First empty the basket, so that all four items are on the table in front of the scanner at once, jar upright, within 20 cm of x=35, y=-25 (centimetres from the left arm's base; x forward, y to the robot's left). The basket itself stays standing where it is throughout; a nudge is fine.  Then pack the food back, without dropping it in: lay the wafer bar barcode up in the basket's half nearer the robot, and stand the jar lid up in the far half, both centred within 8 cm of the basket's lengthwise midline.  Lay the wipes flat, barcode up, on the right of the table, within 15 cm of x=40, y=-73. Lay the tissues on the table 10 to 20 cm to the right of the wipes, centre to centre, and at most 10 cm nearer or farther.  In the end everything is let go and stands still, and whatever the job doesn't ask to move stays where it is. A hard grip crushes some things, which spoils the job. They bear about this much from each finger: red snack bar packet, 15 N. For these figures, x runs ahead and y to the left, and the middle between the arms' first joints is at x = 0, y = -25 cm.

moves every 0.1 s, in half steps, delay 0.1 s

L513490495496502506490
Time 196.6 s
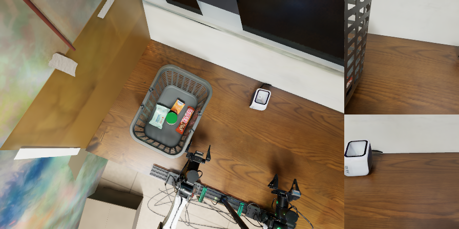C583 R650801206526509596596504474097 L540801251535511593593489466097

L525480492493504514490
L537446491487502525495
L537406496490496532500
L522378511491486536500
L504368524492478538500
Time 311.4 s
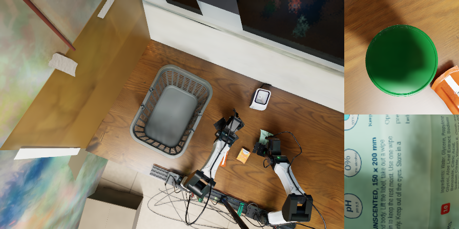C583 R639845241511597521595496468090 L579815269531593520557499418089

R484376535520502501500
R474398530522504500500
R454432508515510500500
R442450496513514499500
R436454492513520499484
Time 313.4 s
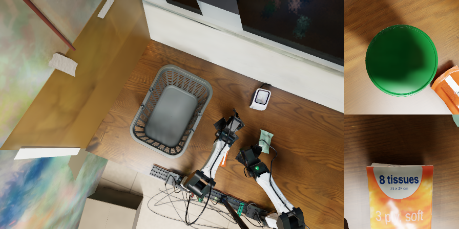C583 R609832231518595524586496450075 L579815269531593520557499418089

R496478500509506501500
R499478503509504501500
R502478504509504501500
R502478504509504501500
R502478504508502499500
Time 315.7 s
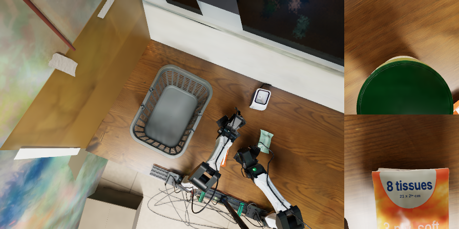C583 R608838232518594530585501447075 L585826274532593521555500417089

R504538498495498498500 L495540493495496504500
R504536498495498498500 L495538493494496502500
R503538497495498498500 L497538493496496502500
R504538498494498496500 L496538491494496502500
R504538498492498497500 L495538489495496504500
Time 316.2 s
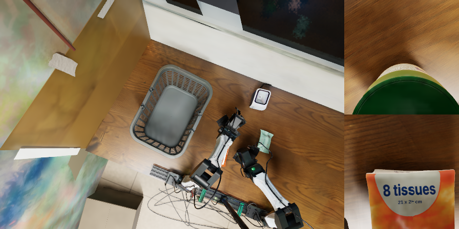C583 R608841232518594530585501447075 L586829275532592521556500417089

R504532498494498496495 L494532490495496504495
R504526498495498498495 L491524489495496504495
R504522498495498498493 L491520489496496502493
R504522498495498498493 L491520489496498502493
R504520498495498498493 L491520489496498502493
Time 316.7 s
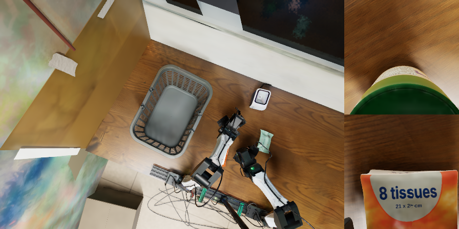C583 R608843232518594529585500447065 L587831275531593521556500417080

R504520498495498498493 L491518489496498502493
R502518499495498498493 L492514490496498502493
R502512499497498499493 L496508495498498501493
R501504502500498500493 L497502499498498501493
R501500502500500500493 L498502501500498500493
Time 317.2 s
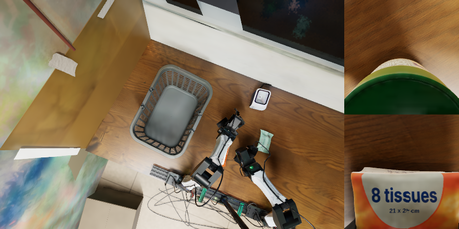C583 R608845232519594528585498448052 L585833273530593520557499418067

R502502499500500500493 L500500500500500500493
R502500499500500500493 L500500500500500500493
R502500499500500500493 L500500500500500500495
R502500499500500500495 L500500500500500500495
R500502500498500501493 L500500500500500500506
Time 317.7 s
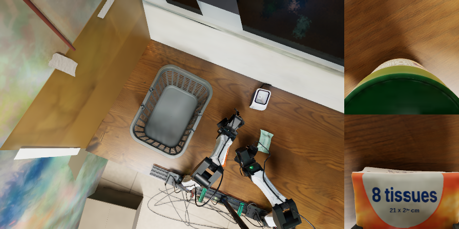C583 R609845232519594528586498448047 L585833273530593520557499418066

R499502498498500501495
R500502500498500501495
R500500500498500501506
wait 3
R498476501501502502490 L500478500500500500490
R498450501 L500454500
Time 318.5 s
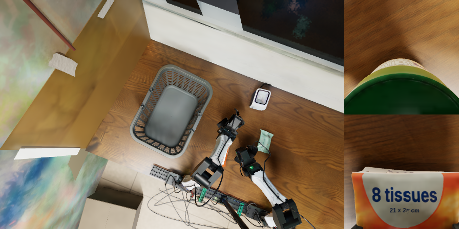C583 R609845232519594527586497448047 L585833273530593520557499418066

R508416503501502502490 L497410503502498499490
R515384515507500506490 L500368515507496495490
R521380530515500509490 L502346532516492487490
R526396532516500508490 L504338542525490481490
R532422519511498506490 L496350536523490482490
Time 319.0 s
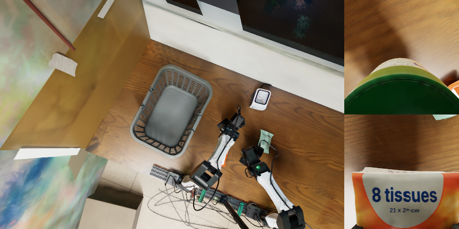C583 R615833229520596520584493447047 L584820271527595516558497419066

R535438512509498505490 L481362534518486486490
R536438513510496504490 L473368535518484486490
R535438516510496504490 L471364536520482485490
R537440515510496504490 L469362534522482485490
R538442514510496504490 L466360533524482484490
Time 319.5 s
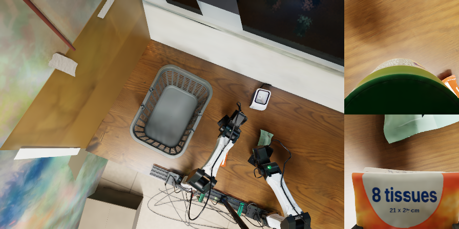C583 R625828228519597515584492446047 L580803275528593522565498424066

R538442514510496504490 L463362530524482484490
R538444514512496504490 L460364529524480484490
R540444514512496504490 L458366528524478484490
R541446511512496504490 L455368527524478484490
R542448513512496504490 L448370526524478484490
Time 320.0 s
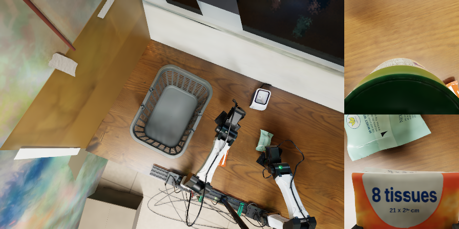C583 R635825226518598511583492445047 L573786280530590531573499432066

R542450513512496504490 L443370525525476483490
R544450512512494502490 L442372522526476485490
R546450511512494502490 L437376521526476485490
R548452511513494501490 L433380521527476487490
R544452512513494501490 L433388521525476487490
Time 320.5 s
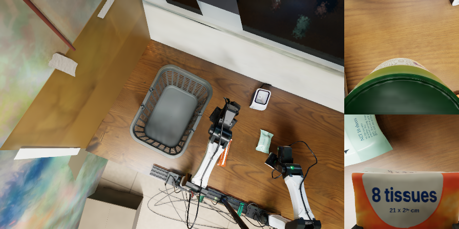C583 R646823225515598509583492444047 L563770286530585543582500443066

R551452509513494499490 L430394520523476488490
R562452509513494499490 L429402521524474490490
R571456505511496500490 L423418523520474492490
R573458504511494500490 L421432524517474495490
R571462505511492500490 L419444525516474496490
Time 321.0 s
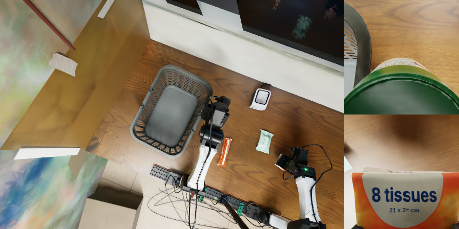C583 R660821222514599509582494443047 L550758291525579555590501457066

R571468505509492501490 L421456528513474499490
R571474503508492499490 L420472531509474501490
R572478503506492500490 L420480533507476501490
R572480503508492499490 L422492530504476500490
R575480504508492499490 L423498529504476500490
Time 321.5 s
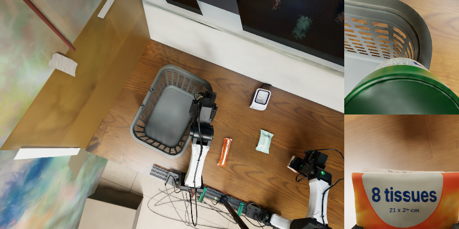C583 R676819219512599509581495442047 L536758297516579559596502472066

R575480504508490499490 L428508525503478501490
R575480504510490498490 L432522524498478501490
R574482502510490498490 L437540521492478501490
R574482502509492496490 L440548523492480501490
R577484503511492495490 L444552521490480502490
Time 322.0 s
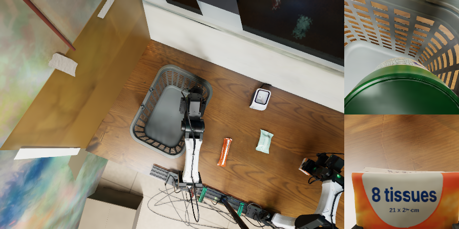C583 R692820216511599510582497442047 L524765302508582557599501485066

R577484503511492495490 L447552518490482502490
R579486502511490495490 L450552516492482501490
R580486506513490495490 L451556513491482499490
R580488504512490493490 L454558510491484499490
R580488504514492492490 L457560511491484499490
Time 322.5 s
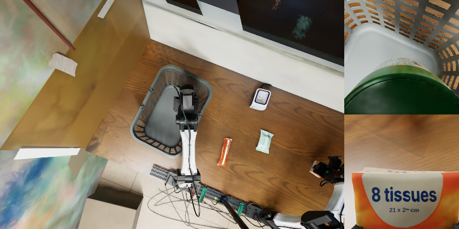C583 R707821212510599513582499443047 L517779305503587550600500495066

R580490504514492492490 L459560510491484499490
R581492503514492492490 L461560510491484499490
R581496503514492492490 L462562507492486501490
R581498503513492490490 L462562507492486501490
R580502504513492490490 L464564506492486501490
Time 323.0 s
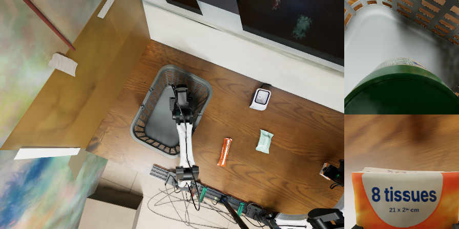C583 R723825209511598517583501444047 L512794307500590543600499502066

R579504502515492489490 L464564506492486501490
R577508503515492489490 L466564506494488500490
R574512502515492489490 L467564505494488500490
R567520505513492490490 L471564503496490500490
R561526505513492490490 L473564503496490502490
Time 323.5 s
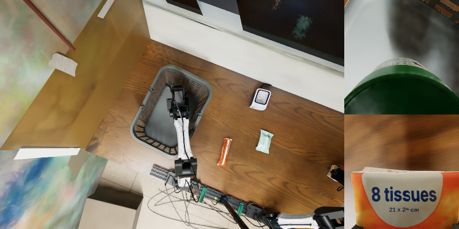C583 R738832205514596523584501445047 L509810308498593537600499507066

R541512511511494491490 L476542499496492502490
R528514515510494492490 L478536498498494501490
R520512518510494492490 L480528504503494501490
R513522516507496495490 L481530501501494502490
R503528507 L482526499
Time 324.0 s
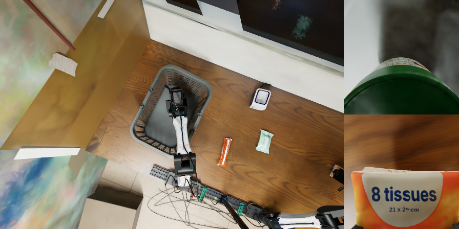C583 R744838206519594527585499447047 L508820308497593536600499509066

R498530505 L483522501
R496524506 L484516502
R496520506 L484512502
R496520506 L484512502
R496520506 L484512502
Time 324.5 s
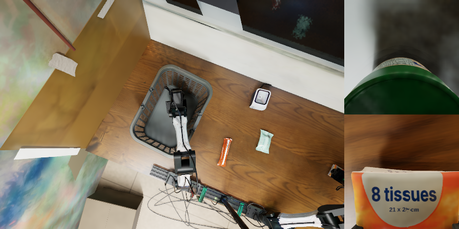C583 R745843206518595527585499447047 L507825308497594535600499510066

R494520507 L484512502
R494516507 L484508502
R496510506 L484502502
R496506506 L483502501
R496504506 L483502501
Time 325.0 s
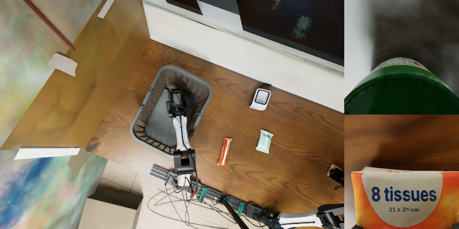C583 R744845206518595527585499447047 L507826308497594535600499510066

R494504507 L483502501
R494504507 L483502501
R496504506 L485502500
R493504505 L487502499
R493504505 L491502499
R495504504 L495502498
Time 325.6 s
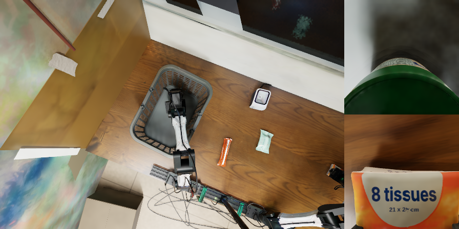C583 R745845206518594528585499447047 L506826308497593536599499511066

R494502502 L495502498
R494502502501498502525 L495502498501500502525
R494502502501498502525 L495502498501500502525
R494504502501498502516 L499500498500500500516
R503496503 L507496501
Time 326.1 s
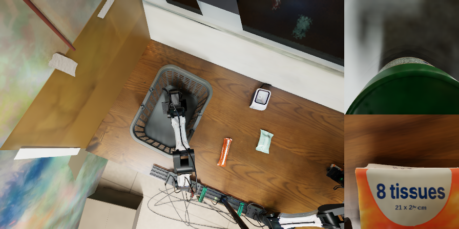C583 R743846206517594529585501448071 L504827308495593536599501513089

R503494503 L510496503
R505494502 L510496503
R505476502 L510470503
R505456502 L510446503
R509422505 L509400507
R520386511503500490500 L508358518511502500500
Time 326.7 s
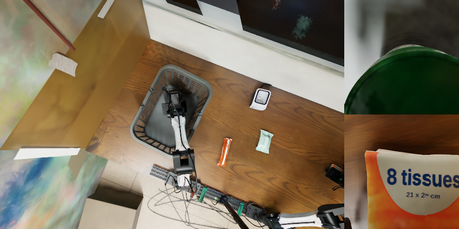C583 R740846205511596526585504448071 L504825305495595530599501513089

R519382516505500487500 L512350519517504499473
R517388519506500482500 L518356512519504499473
R508398518507500484500 L522366502519504499486
R509412518505500485500 L519396503519502499500
R505420522505500485500 L525398498519502499500
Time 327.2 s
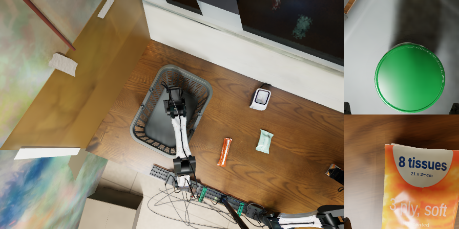C583 R739836206509596526586505449071 L504805306495594533599501513063

R497424523505502485500 L534394488516504498500
R488422524503502486500 L539380484519504499500
R492428516504502488500 L531394492521504498500
R484440513501502491524 L533394486522502500500
R477452514500504494524 L540398477519502499500
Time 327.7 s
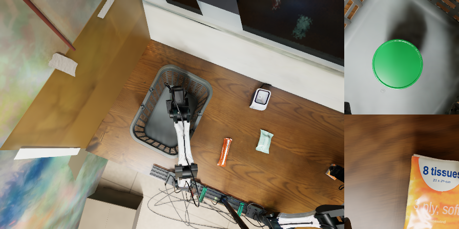C583 R737831210511596527587504451083 L508792303496593537599500511063

R469454515498504494512 L549390471519504499500
R477454512499504492500 L535402481520502501500
R475454513499502492500 L538406476520502501500
R469456513499502492500 L544412465518502501500
R467458514500504494500 L548416463516504502500
